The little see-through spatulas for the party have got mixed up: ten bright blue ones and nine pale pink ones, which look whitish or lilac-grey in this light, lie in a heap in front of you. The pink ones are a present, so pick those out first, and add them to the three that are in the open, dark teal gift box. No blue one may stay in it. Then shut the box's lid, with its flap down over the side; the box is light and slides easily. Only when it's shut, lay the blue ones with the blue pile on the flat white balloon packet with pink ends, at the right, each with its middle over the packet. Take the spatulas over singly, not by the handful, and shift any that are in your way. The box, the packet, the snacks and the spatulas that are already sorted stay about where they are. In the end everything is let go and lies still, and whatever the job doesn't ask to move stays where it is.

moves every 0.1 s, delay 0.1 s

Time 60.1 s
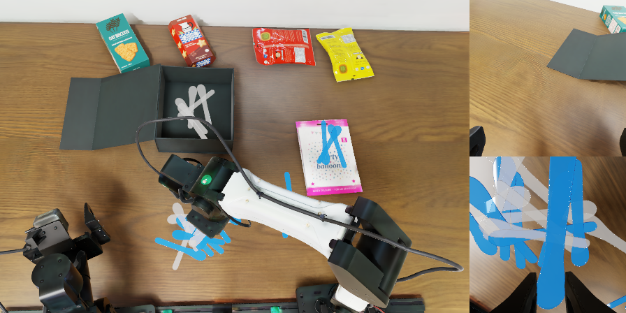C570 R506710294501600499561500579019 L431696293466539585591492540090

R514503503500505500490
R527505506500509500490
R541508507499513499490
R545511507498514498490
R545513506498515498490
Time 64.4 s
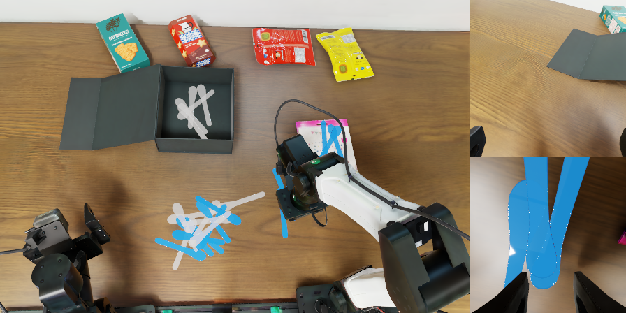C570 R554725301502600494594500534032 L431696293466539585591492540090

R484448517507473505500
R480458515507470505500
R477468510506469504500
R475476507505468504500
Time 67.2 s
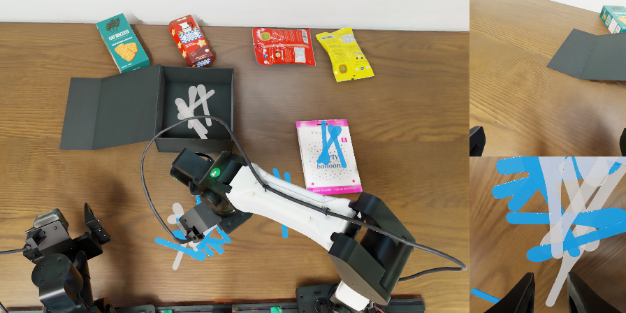C570 R511712296504600498440504580023 L431696293466539585591492540090

R492505496501495502500
R497508493499496501500
R500509492499496500500
R500509492499496500500
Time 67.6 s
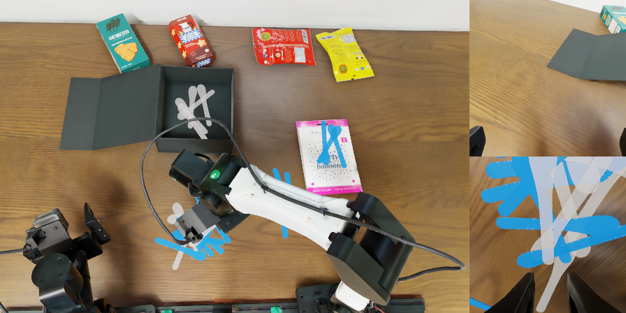C570 R510714297502600500438501578023 L431696293466539585591492540090

R500508492499496500500
R500508492499497500500
R499505493499497500500
R498502494499497500500
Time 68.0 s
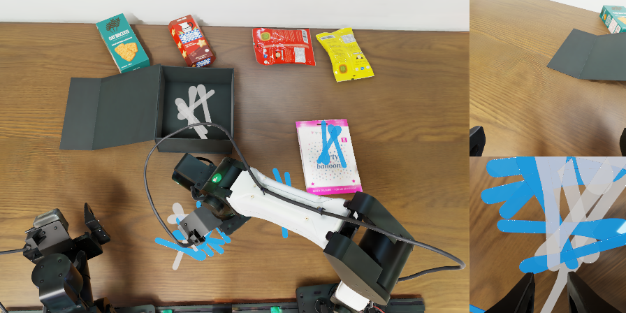C570 R511717296502600499437502578023 L431696293466539585591492540090

R496500494499497501500
R496500494499497501500
R496500494499497501500
R497500495499497500500
R497500496500497500500
R498500497
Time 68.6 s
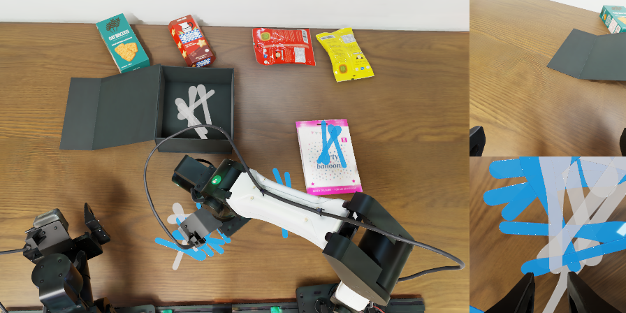C570 R511717296502600499436502577023 L431696293466539585591492540090

R498500498
hold
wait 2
R498510499
R496520498
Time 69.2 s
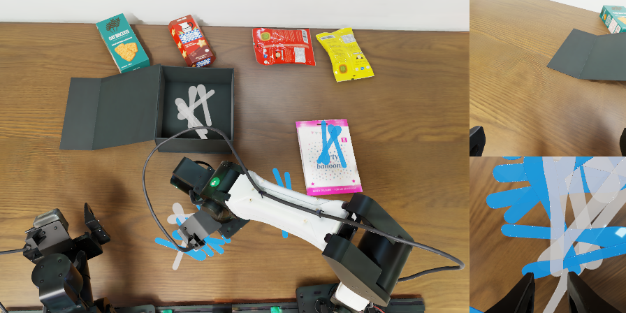C570 R510717295502600500435501576023 L431696293466539585591492540090

R500527496
R503529496
R504522498
R503516498
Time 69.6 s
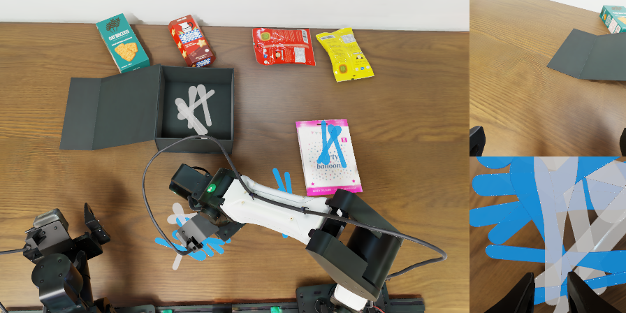C570 R509725295501600500434501575023 L431696293466539585591492540090

R503509498
R503509498
R503509498
R503509498
R503509498
R504509498
R503509498498501499478
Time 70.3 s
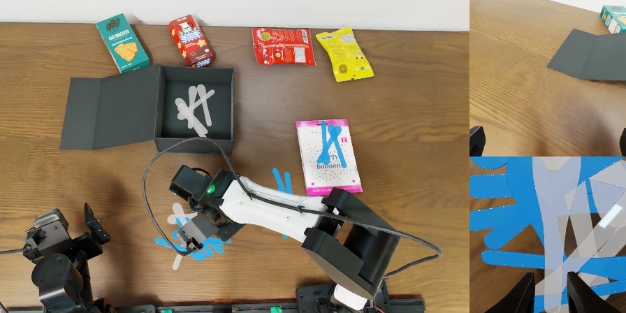C570 R509726295501600500434501575023 L431696293466539585591492540090

R503509498498501499478
R506510495497501498491
R507510494497501497491
R506499495497501497490
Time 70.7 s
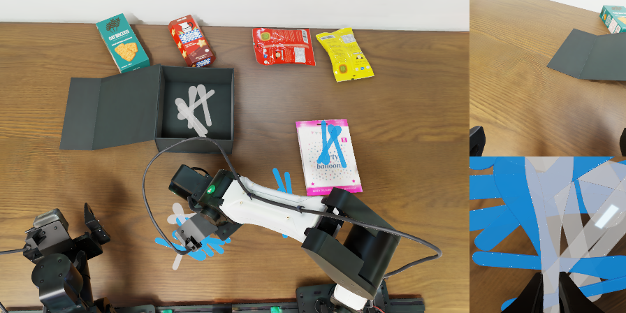C570 R508726296500600502434498575011 L431696293466539585591492540090

R504487496497501497490
R502467497497501498490
R494447502
R485431508503501507490
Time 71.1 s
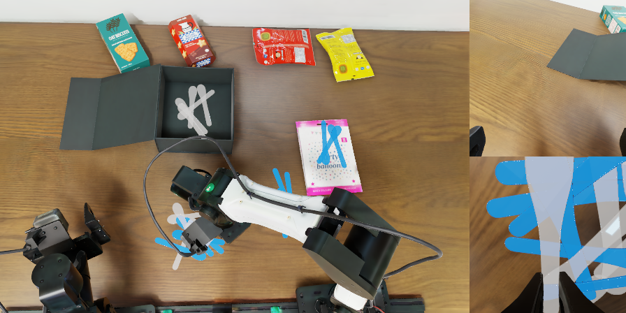C570 R512723293509600496435508575011 L431696293466539585591492540090

R483424509504501509490
R485445507504501509490
R487468506503501508490
R493484503501501505490
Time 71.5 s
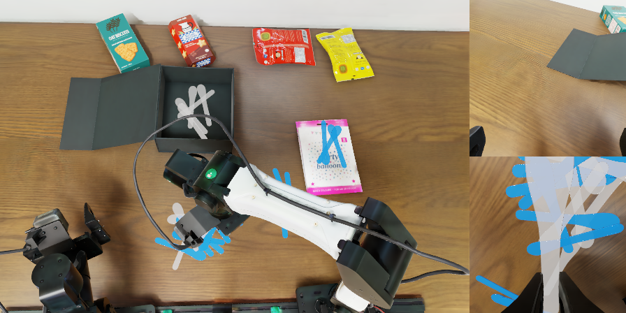C570 R510706295505600498434505575011 L431696293466539585591492540090

R494487502501501504491
R493487503501501504490
R493487503501501505491
R494489502501501504491
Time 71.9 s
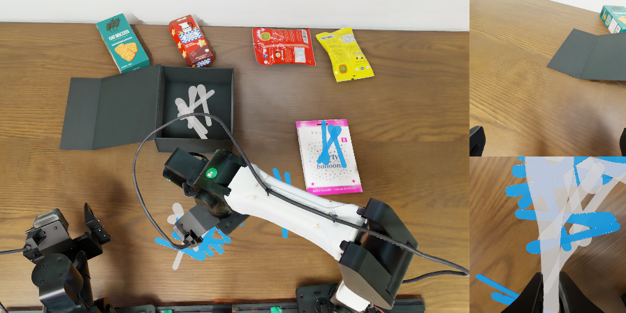C570 R509704295505600499434504575011 L431696293466539585591492540090

R497492500500501503491
R498494500
R499496500
hold
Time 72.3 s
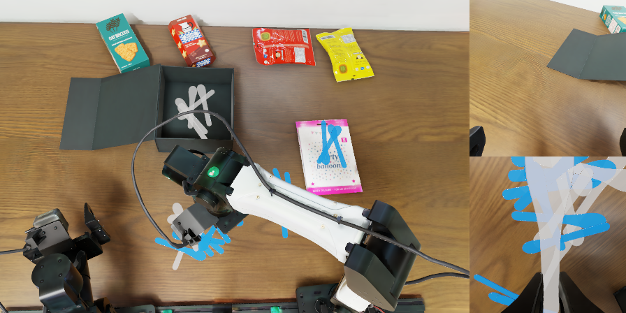C570 R508702295502600499434502575011 L431696293466539585591492540090

hold
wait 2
R498500515501504501491
R495500529502507502491
R494502541502510502491
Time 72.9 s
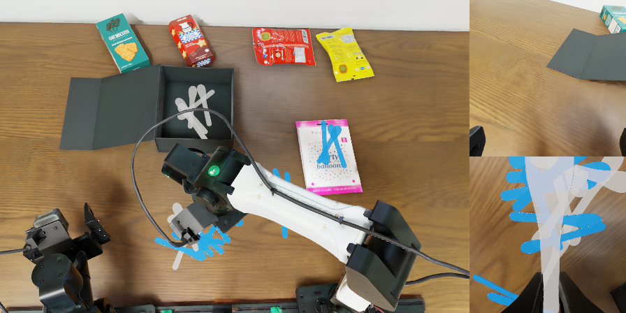C570 R507701297500600500435500576011 L431696293466539585591492540090

R496509544501511500491
R497514543500510499491
R496513543501510499491
R495512544501510500491
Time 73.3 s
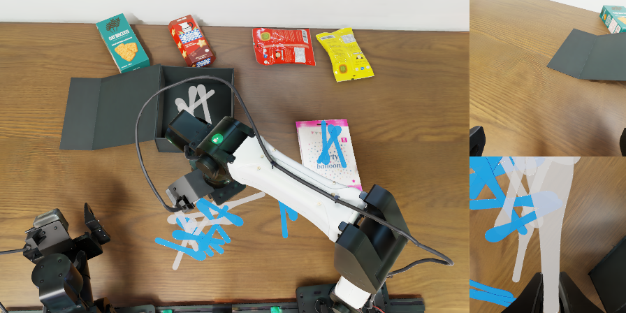C570 R505699310496600503445495583011 L431696293466539585591492540090

R495512545501511500491
R496514546501511500491
R497515545500511499491
R498515544500511499491
